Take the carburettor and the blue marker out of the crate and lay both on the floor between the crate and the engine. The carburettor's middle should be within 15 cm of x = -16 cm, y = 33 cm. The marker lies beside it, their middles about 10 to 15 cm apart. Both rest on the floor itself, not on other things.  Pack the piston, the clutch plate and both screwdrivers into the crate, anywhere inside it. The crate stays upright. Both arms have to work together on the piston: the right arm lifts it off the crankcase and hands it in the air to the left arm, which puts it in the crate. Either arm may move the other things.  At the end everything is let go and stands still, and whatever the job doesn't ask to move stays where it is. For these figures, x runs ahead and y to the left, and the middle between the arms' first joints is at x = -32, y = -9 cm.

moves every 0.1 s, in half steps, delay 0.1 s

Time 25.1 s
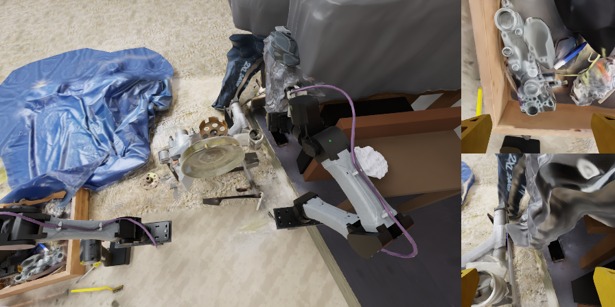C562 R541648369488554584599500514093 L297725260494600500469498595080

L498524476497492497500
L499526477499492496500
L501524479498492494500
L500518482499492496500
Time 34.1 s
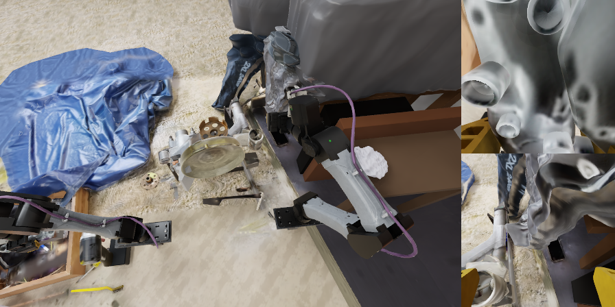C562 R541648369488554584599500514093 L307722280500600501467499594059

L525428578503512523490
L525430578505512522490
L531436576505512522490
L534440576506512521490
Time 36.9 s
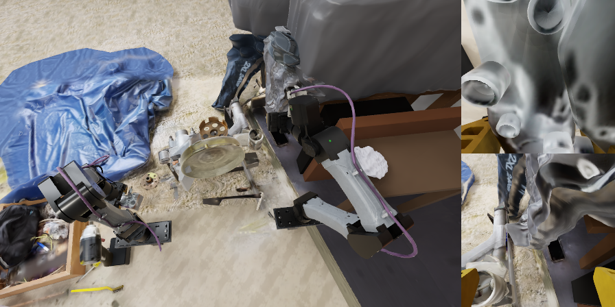C562 R541648369488554584599500514093 L373737318502600500514499599059

L517576512503502500490
L515576511
L510574512
L509568511505500503490
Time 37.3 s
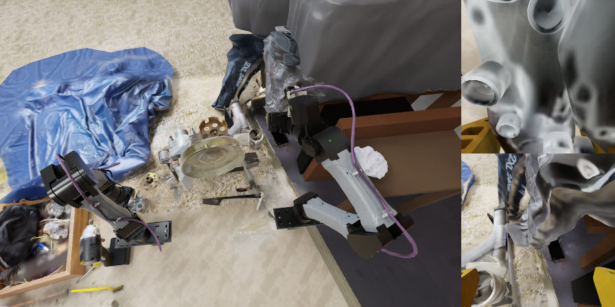C562 R541648369488554584599500514093 L376749317504600498516501599059

L506548511
L505540509
L505536506
L511536501502502499490
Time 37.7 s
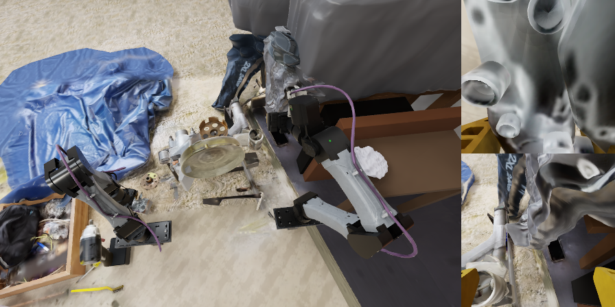C562 R541648369488554584599500514093 L376757318502600500516500599059

L516532497
L514522499
L511520501
L510520502
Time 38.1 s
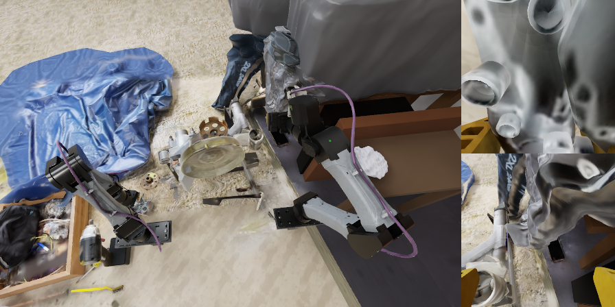C562 R541648369488554584599500514093 L376761318503600499516500599059

L511522501
L511522501
L510520502
L508514504
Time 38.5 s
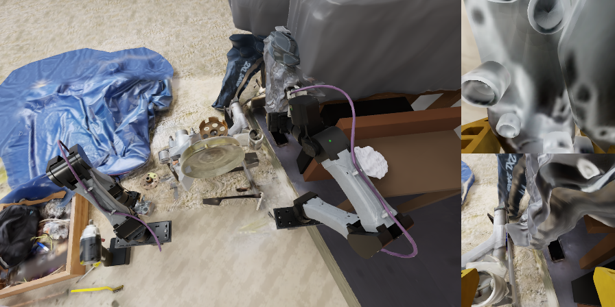C562 R541648369488554584599500514093 L377764318503600499516500599059

L508508504
L508504504
L510504502
L511504501
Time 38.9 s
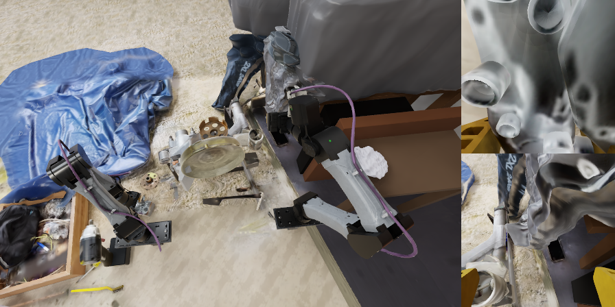C562 R541648369488554584599500514093 L376765318502600500516500599059

L511504501
L511504501500502497516
L510504500500500497516
L509504498500500497514
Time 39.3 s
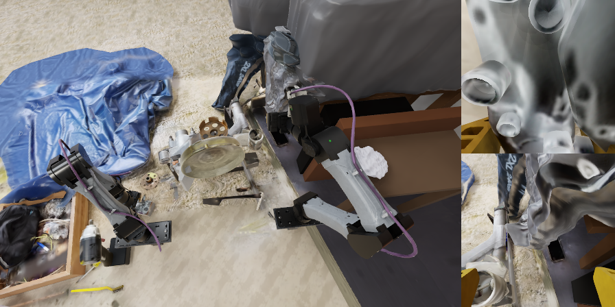C562 R541648369488554584599500514093 L376765319502600500517499599066

L509504495
L508504494
L508502494
L506502495
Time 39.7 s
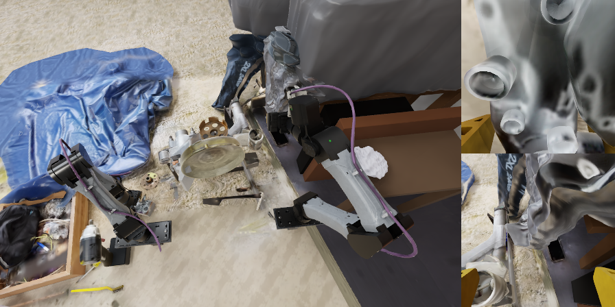C562 R541648369488554584599500514093 L377765319502600500517499599074

L505500496
L503500495
L503500495
L503500495
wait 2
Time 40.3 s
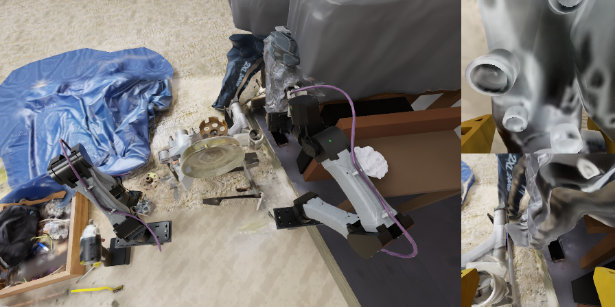C562 R541648369488554584599500514093 L377765318503600500517500599074

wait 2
L498480501
L498458501
L498434504500498500500
L498414510
L500422526499490498500
